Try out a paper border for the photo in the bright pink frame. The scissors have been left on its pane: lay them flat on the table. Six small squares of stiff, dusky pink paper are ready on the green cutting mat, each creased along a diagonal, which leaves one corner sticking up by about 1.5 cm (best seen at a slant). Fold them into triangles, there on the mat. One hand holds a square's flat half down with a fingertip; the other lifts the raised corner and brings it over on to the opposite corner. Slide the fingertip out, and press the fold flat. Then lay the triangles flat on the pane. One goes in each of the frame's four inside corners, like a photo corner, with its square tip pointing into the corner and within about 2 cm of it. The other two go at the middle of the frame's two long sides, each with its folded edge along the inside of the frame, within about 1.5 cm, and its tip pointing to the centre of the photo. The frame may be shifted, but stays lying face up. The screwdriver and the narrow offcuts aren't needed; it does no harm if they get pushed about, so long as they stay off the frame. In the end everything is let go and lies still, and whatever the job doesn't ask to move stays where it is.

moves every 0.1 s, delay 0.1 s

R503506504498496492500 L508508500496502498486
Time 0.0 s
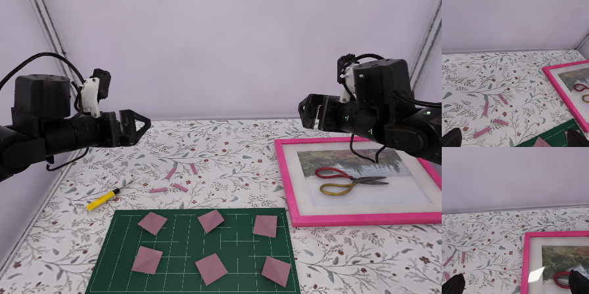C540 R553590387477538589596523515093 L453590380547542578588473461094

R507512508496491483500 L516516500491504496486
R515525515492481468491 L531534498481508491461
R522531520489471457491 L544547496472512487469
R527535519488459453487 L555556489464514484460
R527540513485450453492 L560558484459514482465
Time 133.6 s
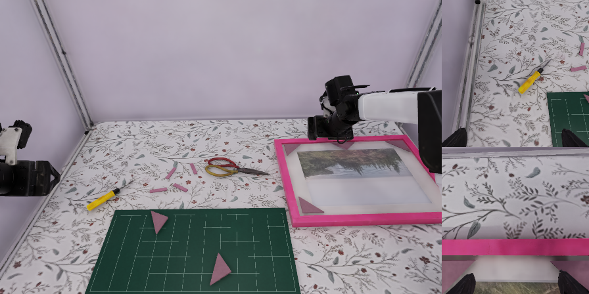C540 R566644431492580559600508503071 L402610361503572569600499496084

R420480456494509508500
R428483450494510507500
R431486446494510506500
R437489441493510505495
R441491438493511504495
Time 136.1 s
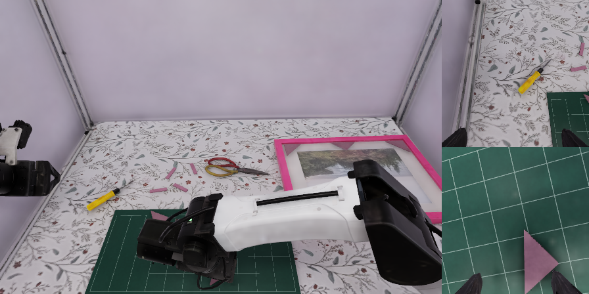C540 R491649332500590544597510478062 L402610361503572569600499496084

R519514500503501490500
R519514500503500490500
R519514500503500490500
R519515500503500490500
R516513500502500491500
R511509499501500493500
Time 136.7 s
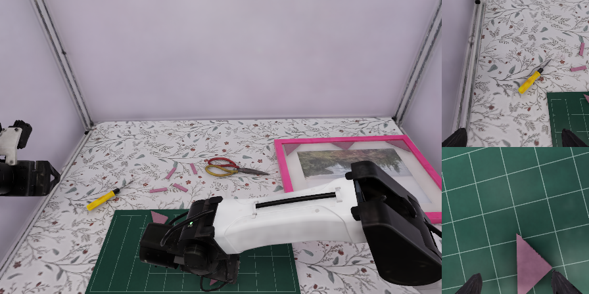C540 R493651333504589546597507478062 L402610361503572569600499496084

R506505499501500496500
R503501500
hold
hold
hold
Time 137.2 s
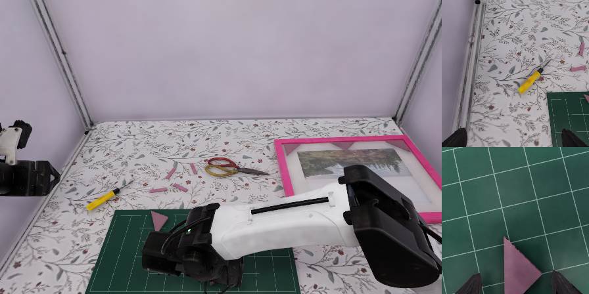C540 R496653332509588547598502478062 L402610361503572569600499496084

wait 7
R501503499499499499500
R502507499499498497500
R503511499499499496500
R503513499499500497500
R502514499499501497500
R502513499499501497500
R501511499
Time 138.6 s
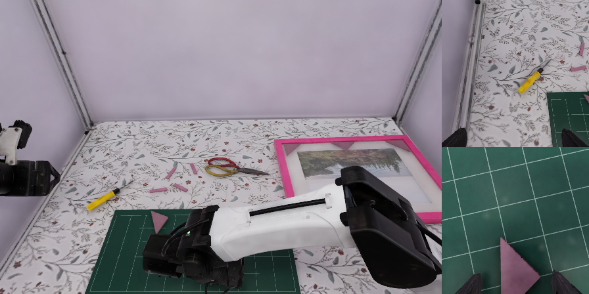C540 R496655332510588546597500478062 L402610361503572569600499496084

R500508499
R500505499
R500505499
R500505499
R500504499
R499503499
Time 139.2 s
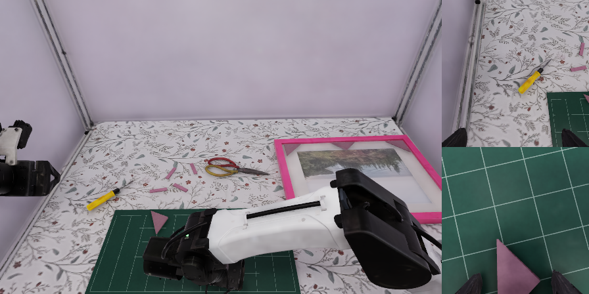C540 R497657332512588546597499477062 L402610361503572569600499496084

hold
hold
R498499499
R498499499
hold
hold
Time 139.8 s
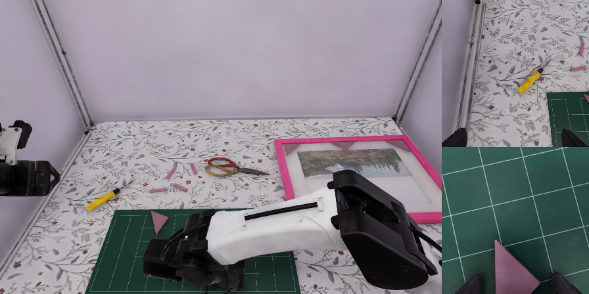C540 R497657332513588546597498477062 L402610361503572569600499496084

hold
hold
R499499499499499501470
R499499499500500501470
R499499499500500501481
hold
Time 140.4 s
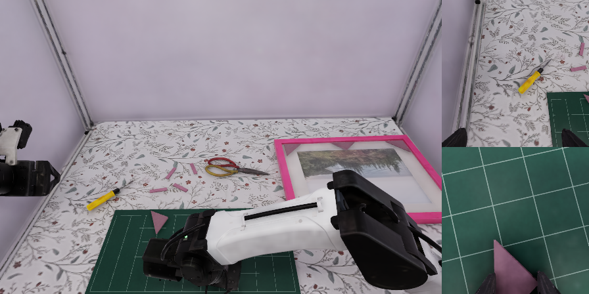C540 R497657332513588546597498477035 L402610361503572569600499496084

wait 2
R496483501500500505506
R492466502501500510500
R500459514498496508500
R508454527496491505500
R531454550491481499500
R553461570486473492500
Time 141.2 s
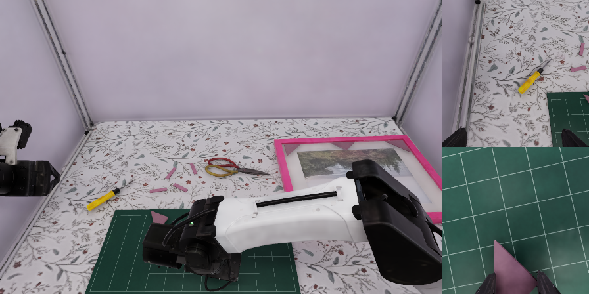C540 R496649334506589544598503481035 L402610361503572569600499496084

R573472577483464488500
R579477573481456489500
R583485556482448491500
R581488544483443495500
R579491532486440500500
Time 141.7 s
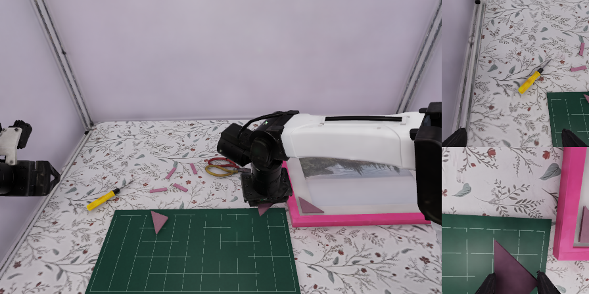C540 R527639365506597525599491512035 L402610361503572569600499496084

R577492528489438504500
R576495520493437508500
R577497516497437512500
R576500509502437515500
R574502504506437518500
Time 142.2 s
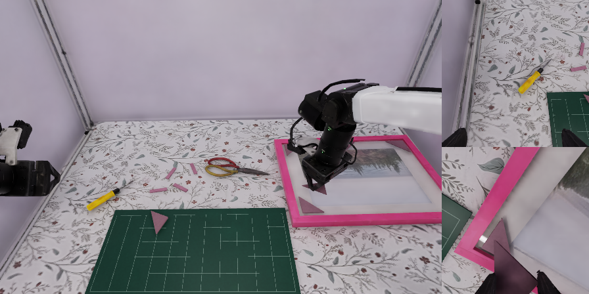C540 R561639376492599508577501564035 L402610361503572569600499496084

R567504498511439519500
R560505494515442521500
R549507491516448520500
R538508490517454519500
R522509491515463517500
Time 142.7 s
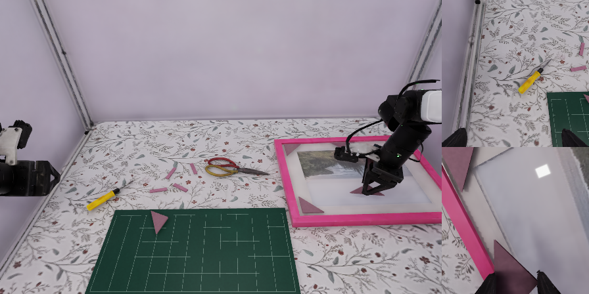C540 R591643375471596502534508594035 L402610361503572569600499496084

R510512490512470515500
R501515491508477514500
R498518491503483512500
R495517492500488510500
R494514493500492508500
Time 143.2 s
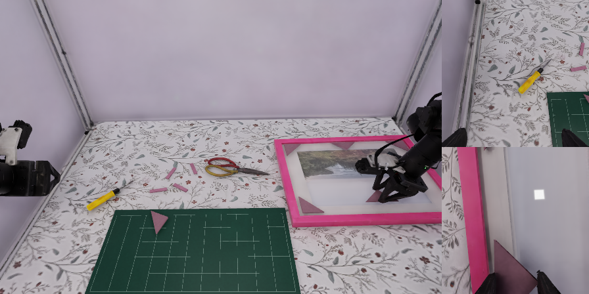C540 R597647373459591501505501600035 L402610361503572569600499496084

R494508494500495507500
R494505495500497507500
R495503496500498506500
R495503496500499506500
R496502496500499506500
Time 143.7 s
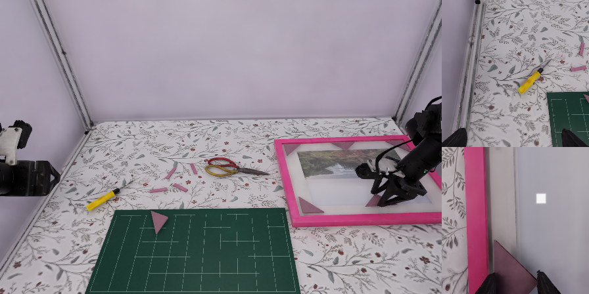C540 R597650373457590499500501600035 L402610361503572569600499496084

R496502496500499506500
R496502496499500505500
R497502497499500503500
R497501498
hold
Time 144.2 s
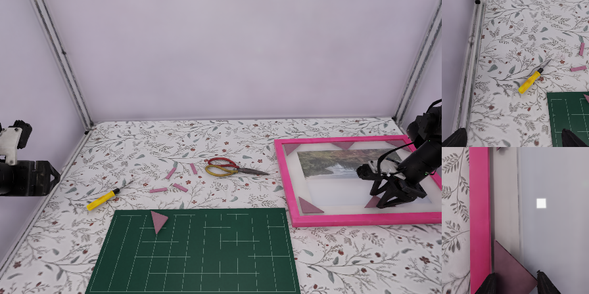C540 R596650372453588499500502600035 L402610361503572569600499496084

hold
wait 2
R500502500500499500500
R500505500500498500500
R500507500500497500500
R499509500499497500500
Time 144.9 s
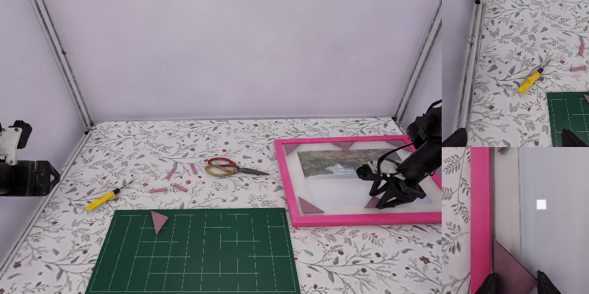C540 R596651372452588498499502600035 L402610361503572569600499496084

R500507499
R500505500
R501501500500499500514
R500500500501499500506
R501494502503499500500
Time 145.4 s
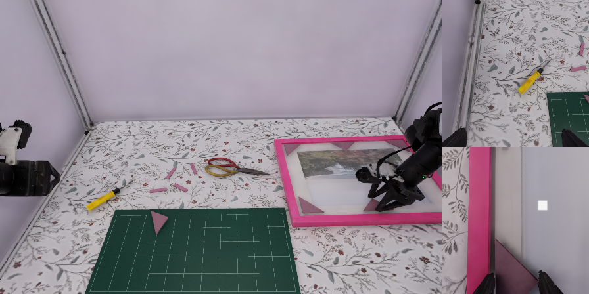C540 R596653372452588497497502600042 L402610361503572569600499496084

R500489503505499499500
R501480506508499499500
R501471507511499498500
R497470515511501495500
R492473520509503493500
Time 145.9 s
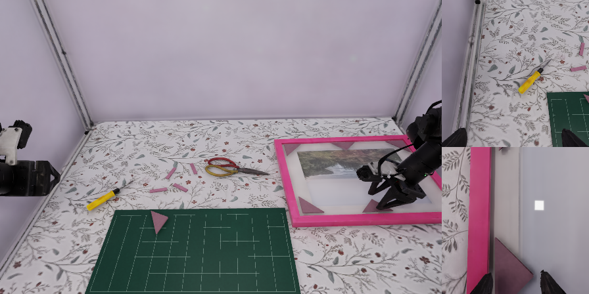C540 R596650373453588501496497600042 L402610361503572569600499496084

R482478534507507489500
R473479549508511485500
R462478561510517483505
R457483565510522483505
R450488562510526486506
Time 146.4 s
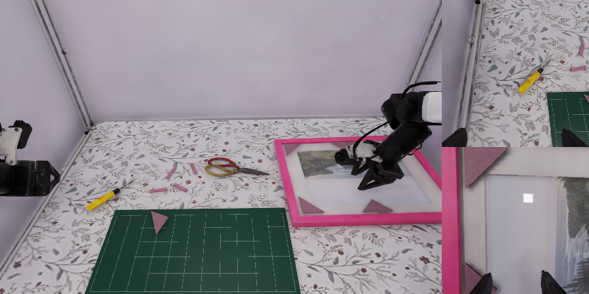C540 R584642384462592510499489599044 L402610361503572569600499496084

R446488561511529488500
R439486556514532492505
R433484554517533495500
R426484547518534499505
R421485543519534502500
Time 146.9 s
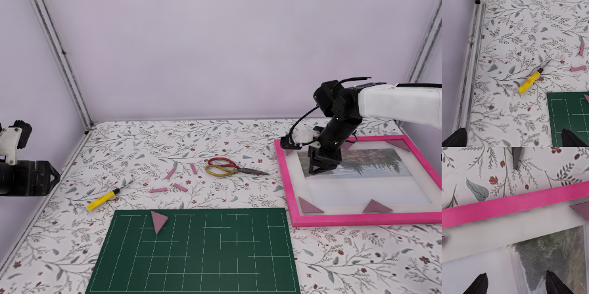C540 R557642398478594524519480596051 L402610361503572569600499496084

R416485535520535507500
R412484528521535511500
R409483517522535515505
R405481512523535519505
R403480501523535523500
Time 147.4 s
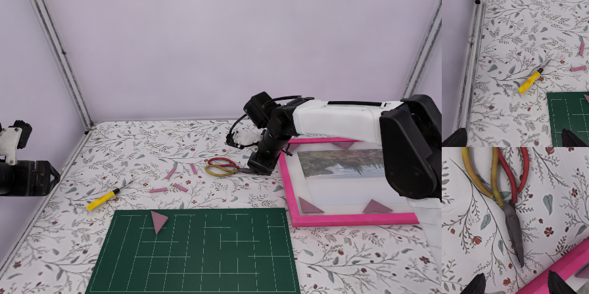C540 R521645401482589543545469584056 L402610361503572569600499496084

R401479493522534527500
R403479482521534532500
R404478473520533535500
R413478466518531537500
R419477463517530538500
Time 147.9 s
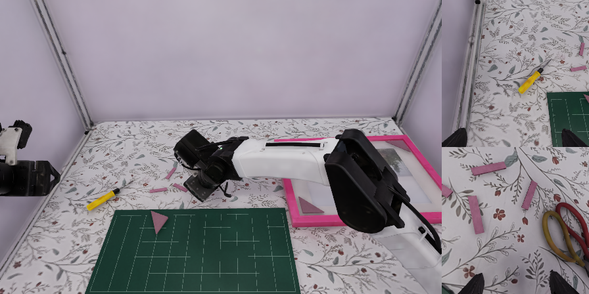C540 R482648387476576561572472563058 L402610361503572569600499496084

R435477465514527537500
R446477470513525535500
R463481479511522530500
R472483486510519526500
R484487496508517520500
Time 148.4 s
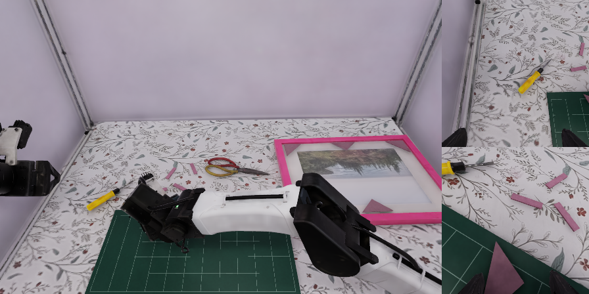C540 R458653366468564570587491548058 L402610361503572569600499496084

R491490503508515515500
R495489509508513512500
R498488511508511509500
R498482512508510509500
R498481511507508508500
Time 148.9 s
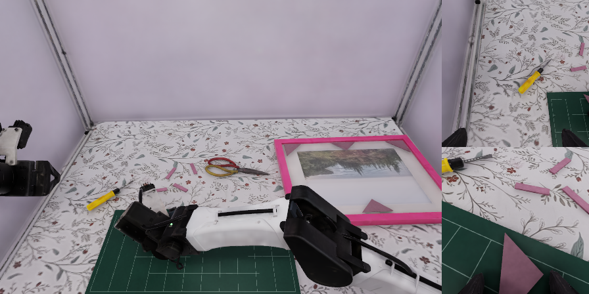C540 R456657364470561573592497540058 L402610361503572569600499496084

R497481510507508507500
R497481510507507507500
R497481509507507507500
R498481509507507507500
R498482509507507506500
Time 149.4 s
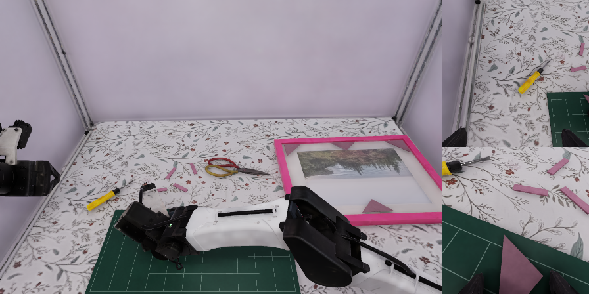C540 R456657364470560574592498538058 L402610361503572569600499496084

R498484507506505505500
R498487505504504503500
R500494502502502501500
R500497500
R501502498
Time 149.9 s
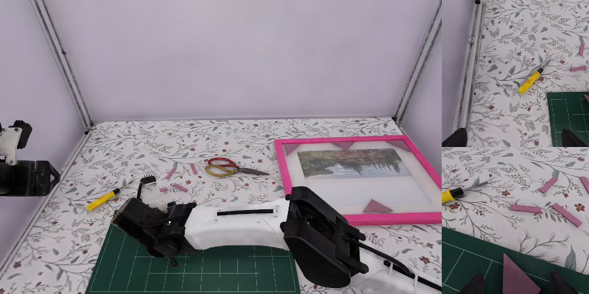C540 R455652367471554579594502533058 L402610361503572569600499496084

R501504497
R501504497
R501504497
R501504498
R501504498
R501503499
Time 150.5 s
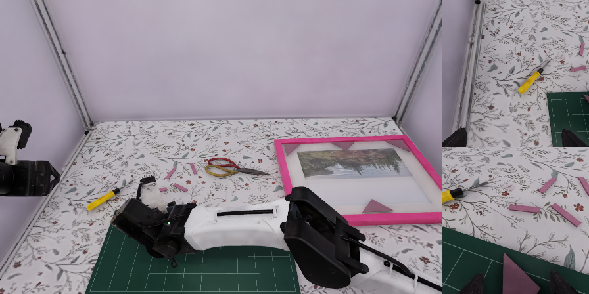C540 R455652367472554580594501533058 L402610361503572569600499496084

R500502499
R500502499
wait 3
R500506499500499499500
R501511498499498497500
R501514498499498497500
R501517498499499497500
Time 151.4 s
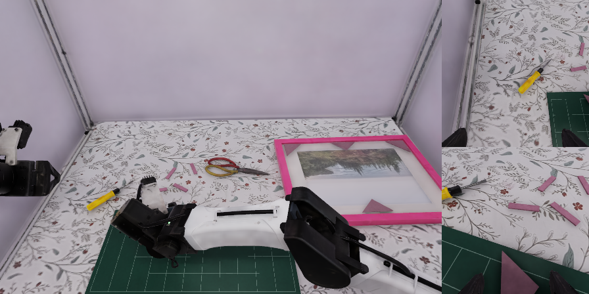C540 R456653367472554579594500533058 L402610361503572569600499496084

R501517498
R501515498
R500508499
R499504499
R499503499
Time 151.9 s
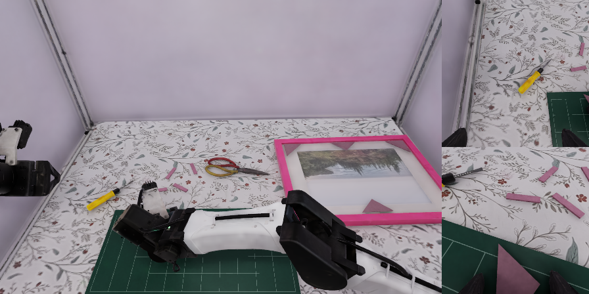C540 R456657366474555579594498533058 L402610361503572569600499496084

R499503499
R499503499
R500503499
R500503499
R500503499
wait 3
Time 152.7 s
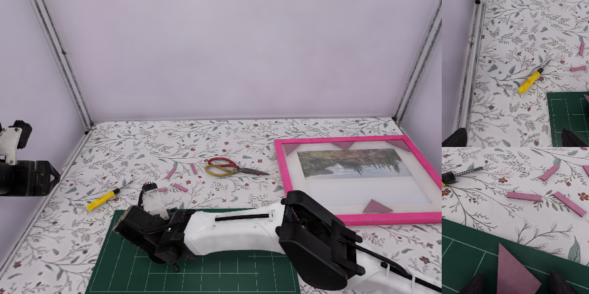C540 R456658366473555579594499533058 L402610361503572569600499496084

R500500500500500500473
R501500500500500499473
R501500500500500499482
hold
hold
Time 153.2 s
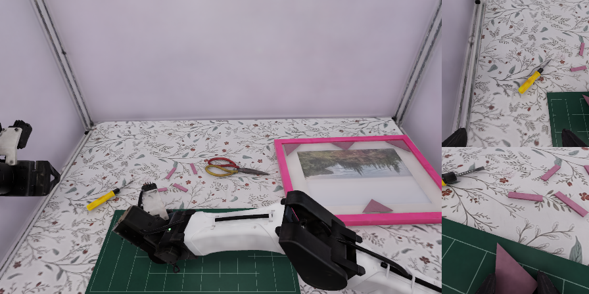C540 R456658366473555579594499533035 L402610361503572569600499496084

hold
R498478501501500503506
R496455502502500507500
R504453513502502507500
R512451524502504507500
R530450546502508508500
R546452565502511507500
R563456580503514507500
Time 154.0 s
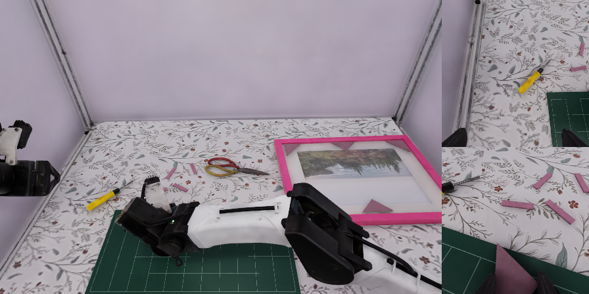C540 R462653372476556579595498530035 L402610361503572569600499496084

R571456585504516508500
R574457577504515508500
R572456568505513509500
R573457559505512509500
R576458554506512509500
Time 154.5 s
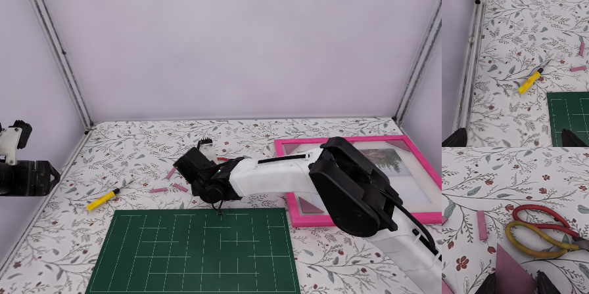C540 R492650399493557582599497510035 L402610361503572569600499496084

R579459548506513508500
R583461545507513508500
R585463537507513507500
R586465532507513507500
R586466524508512506500
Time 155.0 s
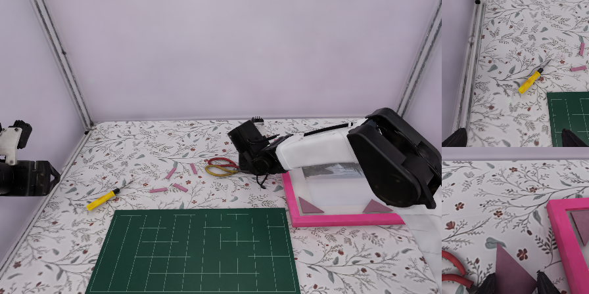C540 R527647415509558581600497491035 L402610361503572569600499496084

R585466520508512506500
R586468512509512506500
R585469508509512506500
R585471501509512505500
R584473497509512504500
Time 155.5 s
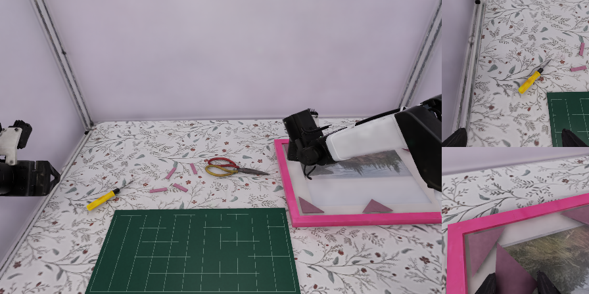C540 R567645417524558577596498471035 L402610361503572569600499496084

R581475491510512503500
R579476486510512503500
R576478480510512503500
R574478477510512502500
R571479472510513502500
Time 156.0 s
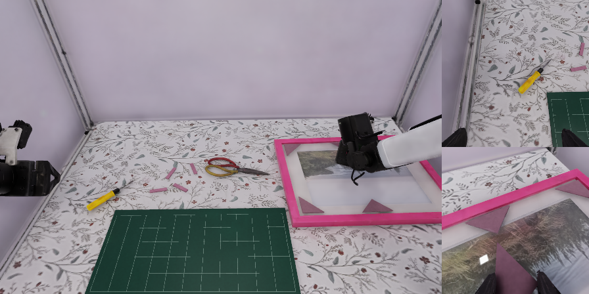C540 R597645409537558573590498456035 L402610361503572569600499496084

R568481468510512501500
R563484463510512501500
R561485460510512500500
R553486460511511500500
R547487462511511499500
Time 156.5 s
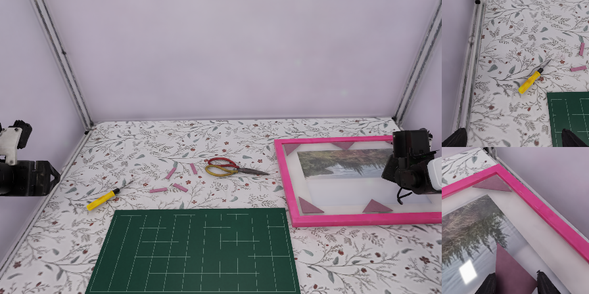C540 R624646391550557565580499440035 L402610361503572569600499496084

R537489468510509499500
R530491473508508498500
R522494480507505499500
R517497484505504499500
R511499491504502500500
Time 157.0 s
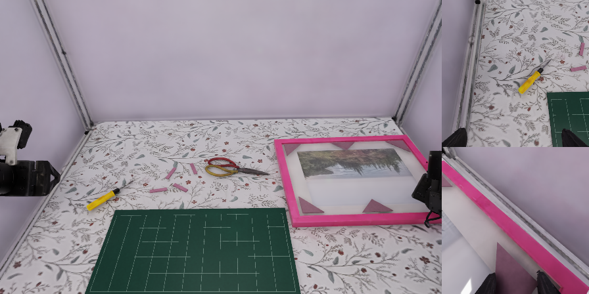C540 R637649374558557559572499430035 L402610361503572569600499496084

R507500496503501500500
R504498501503500500500
R503498502503500499500
R503497503503501499500
R503497503504501499500
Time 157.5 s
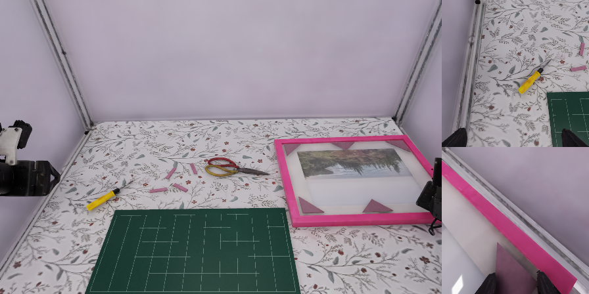C540 R638651372558558557572497430035 L402610361503572569600499496084

R503495504504501499500
R504493504504501499500
R505493504504501499500
R505492504504501499500
R504493504504501499500
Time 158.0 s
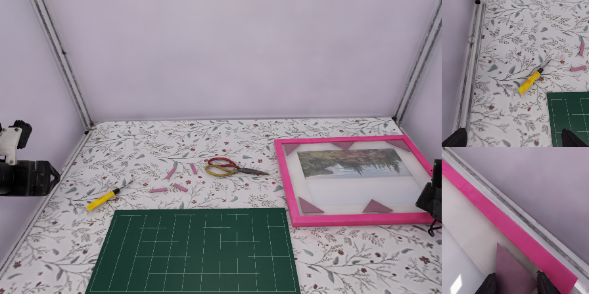C540 R638652372558558557572497430035 L402610361503572569600499496084

R503494503503501500500
R502496502
R501498501
R500498501
R500498502
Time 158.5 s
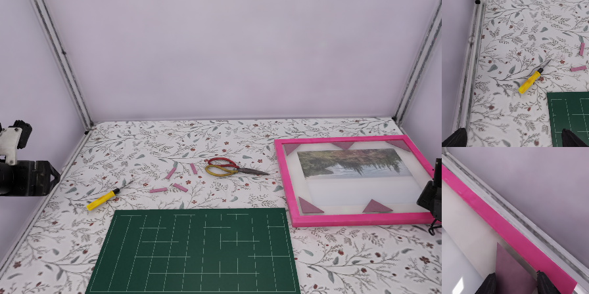C540 R638651372559556558571499430035 L402610361503572569600499496084

R500498501
R500498501
R500498501
R500498501
R500498501
R500498501
R500498501
R500501501
R501504501
R501507501
R500508501499501501500
R500509500
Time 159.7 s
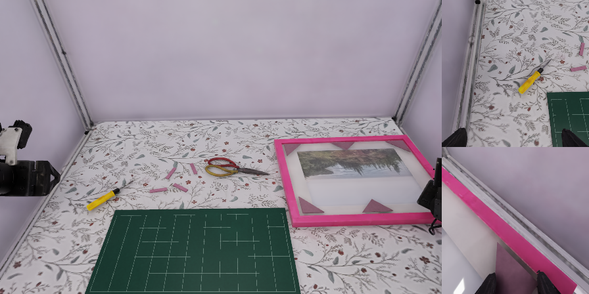C540 R639650373559556559571499430035 L402610361503572569600499496084

R499508500
R500505500500501501514
R500504501500500501506
R500497502502501500500
R500491504504500500500
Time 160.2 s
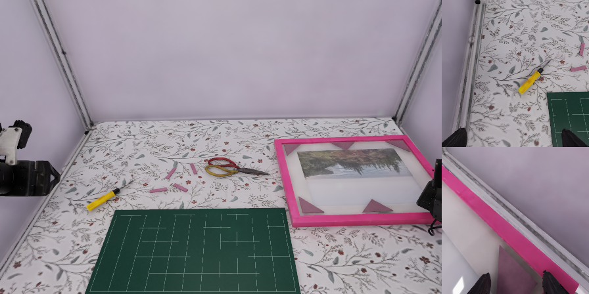C540 R639652373559556558571499430044 L402610361503572569600499496084

R501482506507500499500
R501474507510500498500
R493470512507495499506
R485471515503491500506
R467463520497480501519
